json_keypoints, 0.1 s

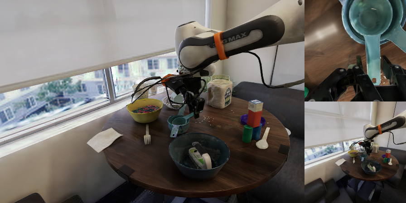R 687 33 69, -3 -10 -99, 90 -44 1, 36. Camera 292 604 423, 69 -61 -39, -69 -72 -9
{"arm": {"points": [690.6, 44.8, 188.1, 661.5, 45.6, 68.3, 712.0, 21.0, 69.1]}}

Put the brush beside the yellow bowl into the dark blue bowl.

{"arm": {"points": [691.8, 47.5, 218.8, 663.5, 46.9, 98.9, 714.1, 23.4, 100.1]}}
